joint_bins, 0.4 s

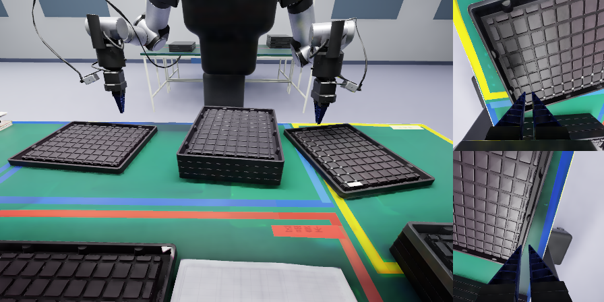R joints 34 -27 -32 -136 -46 94 -20, 112 -420 80, 14 -9 -99, -98 -18 -12, 17. L joints 16 26 11 -141 28 108 -7, 189 330 75, 12 10 -99, 99 -4 12, 16. Camera 915 -4 406, -84 0 -54, -1 100 1

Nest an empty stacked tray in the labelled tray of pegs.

144 124 126 138 114 122 147 39 148 137 139 131 152 118 105 39
